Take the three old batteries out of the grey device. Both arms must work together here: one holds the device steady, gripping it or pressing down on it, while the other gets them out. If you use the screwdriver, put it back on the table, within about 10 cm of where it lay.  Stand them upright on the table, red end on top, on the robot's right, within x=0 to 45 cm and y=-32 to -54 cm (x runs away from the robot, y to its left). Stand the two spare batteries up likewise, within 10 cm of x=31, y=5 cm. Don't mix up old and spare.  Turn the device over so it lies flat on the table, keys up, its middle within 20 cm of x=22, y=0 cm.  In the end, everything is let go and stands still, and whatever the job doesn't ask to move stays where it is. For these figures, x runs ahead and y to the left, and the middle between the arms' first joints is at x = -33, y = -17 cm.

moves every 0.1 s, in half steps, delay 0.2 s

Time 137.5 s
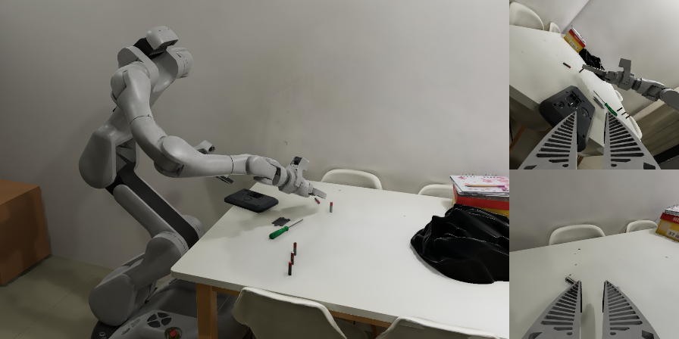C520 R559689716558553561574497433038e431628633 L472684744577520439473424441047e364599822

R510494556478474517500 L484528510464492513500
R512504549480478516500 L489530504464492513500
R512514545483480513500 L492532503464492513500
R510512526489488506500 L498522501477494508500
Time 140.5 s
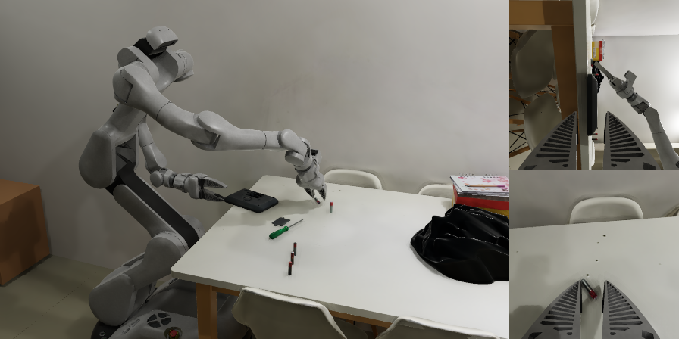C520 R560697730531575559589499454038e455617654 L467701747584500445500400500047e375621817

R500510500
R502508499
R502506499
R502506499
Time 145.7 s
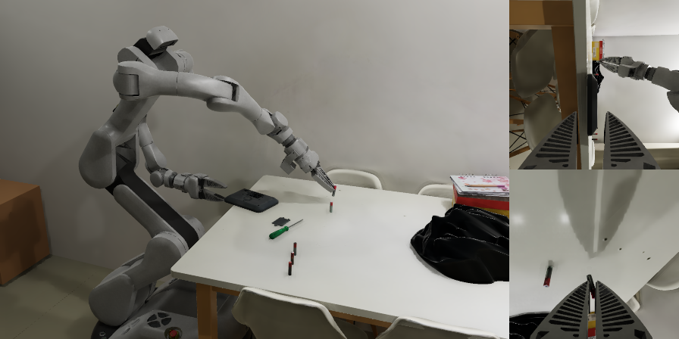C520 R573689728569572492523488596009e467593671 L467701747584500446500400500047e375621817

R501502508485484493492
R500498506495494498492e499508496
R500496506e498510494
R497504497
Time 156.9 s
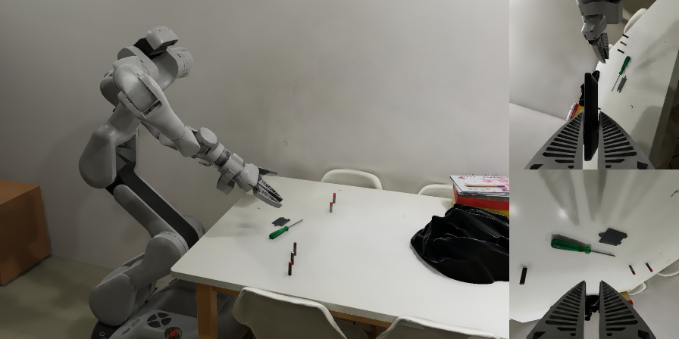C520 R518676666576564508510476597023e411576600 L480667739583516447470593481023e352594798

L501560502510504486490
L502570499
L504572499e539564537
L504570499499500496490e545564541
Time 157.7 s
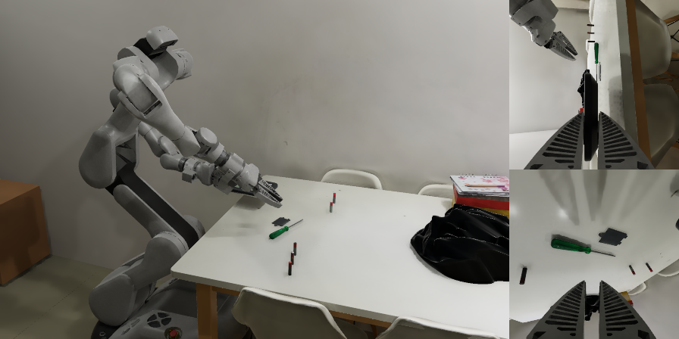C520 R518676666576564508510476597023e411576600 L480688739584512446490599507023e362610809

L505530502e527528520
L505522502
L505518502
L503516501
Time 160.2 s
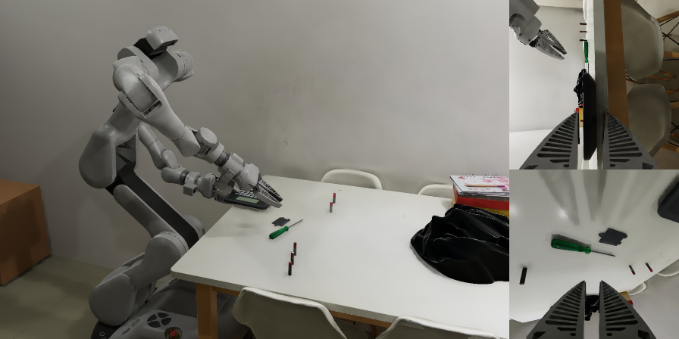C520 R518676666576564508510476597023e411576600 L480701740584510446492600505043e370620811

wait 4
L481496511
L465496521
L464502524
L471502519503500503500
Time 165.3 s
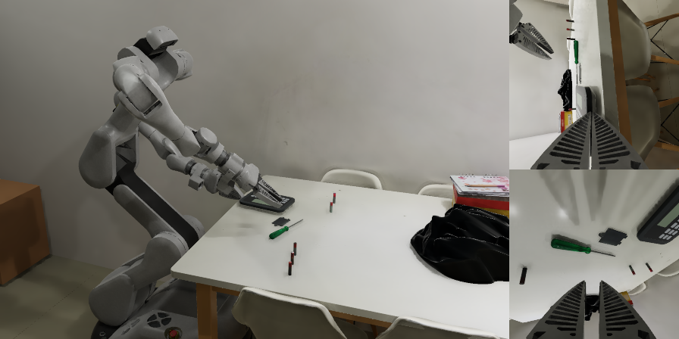C520 R518676666576564508510476597023e411576600 L486699733581528449476596515000e367614812

L504498499
hold
hold
hold
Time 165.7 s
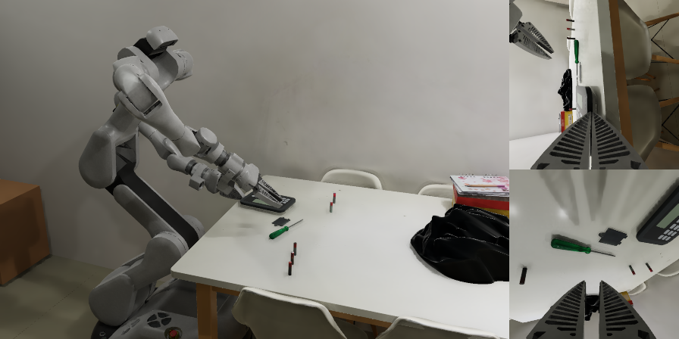C520 R518676666576564508510476597023e411576600 L486699733581528449476596515000e367614812

L490494508500500500520
L478488515500500500520
L463468522498500501516
L458450526
L455436527
L454430526
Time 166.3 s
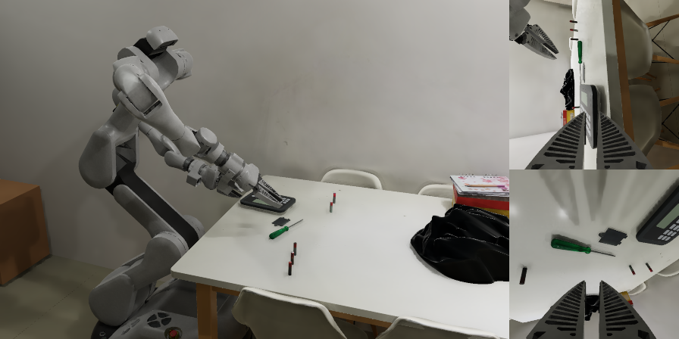C520 R518676666576564508510476597023e411576600 L483694735581527449477596515019e364609814

L468458516
L484488508
L495500504
hold
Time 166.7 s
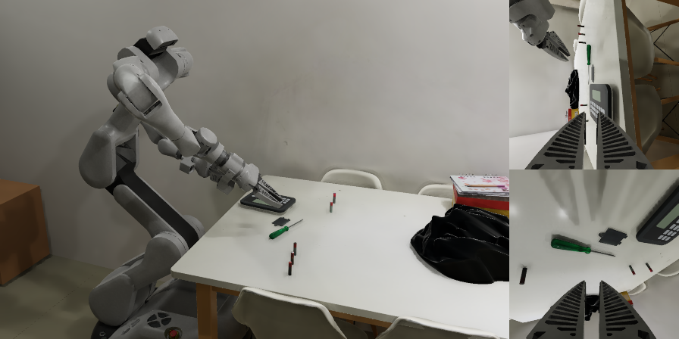C520 R518676666576564508510476597023e411576600 L477684739581528448476596515019e360597817

hold
hold
hold
hold
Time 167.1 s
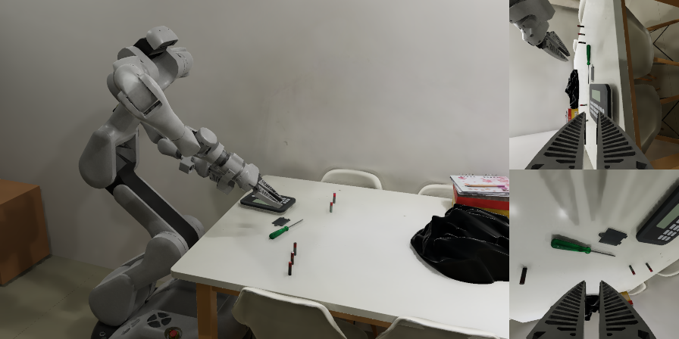C520 R518676666576564508510476597023e411576600 L476684739581528448476596515019e360596817

hold
hold
hold
hold
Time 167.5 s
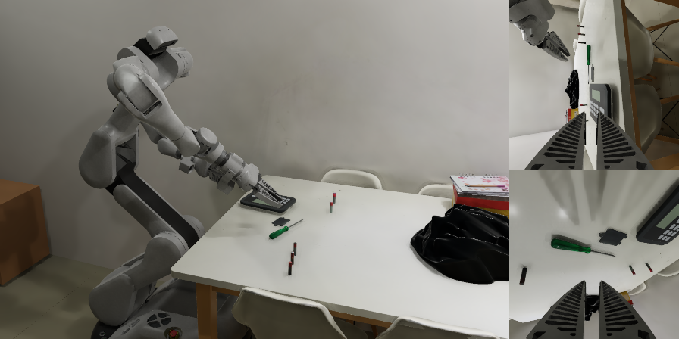C520 R518676666576564508510476597023e411576600 L476684739581528448476596515019e360596817

hold
hold
hold
hold
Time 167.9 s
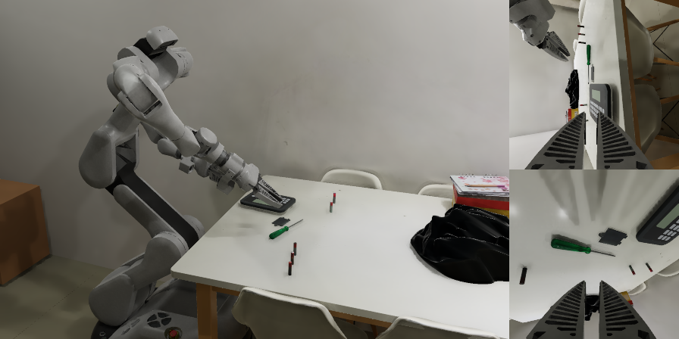C520 R518676666576564508510476597023e411576600 L476684739581528448476596515019e360596817

done
